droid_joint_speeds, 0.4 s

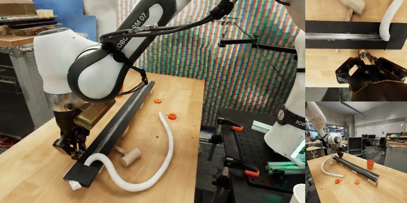R joints 9 46 12 -91 -12 136 26, 655 227 29, 0 0 -100, -1 100 0, 31. Camera 357 557 429, 19 -86 -48, -97 -24 4

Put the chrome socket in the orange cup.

[-0.05, -0.13, 0.02, -0.06, 0.02, -0.07, -0.05, 1.00]
